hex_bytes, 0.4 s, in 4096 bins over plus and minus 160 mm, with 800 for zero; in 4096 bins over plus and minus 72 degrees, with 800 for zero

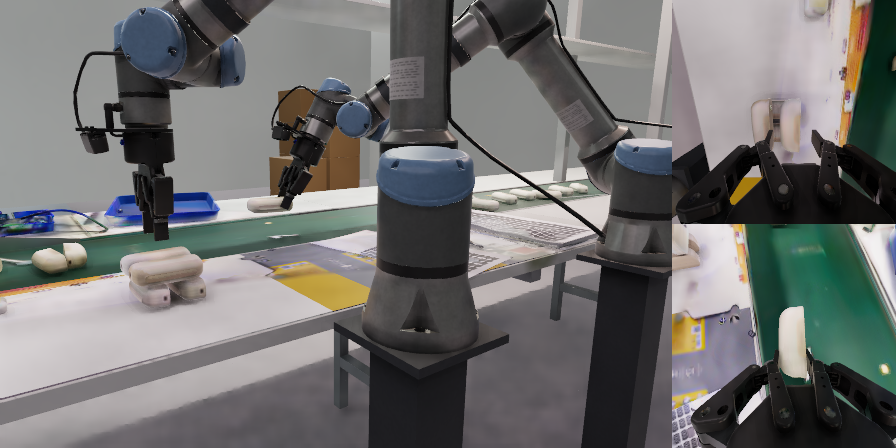R -130 186 1167, -42 88 -20, -43 0 90, 39. L -295 172 775, 0 100 0, -58 0 82, 61. Camera 275, 0 20 98, 100 0 0

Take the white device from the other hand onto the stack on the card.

8067FD800800800800FEE6D69D77BC7E67C68224C2
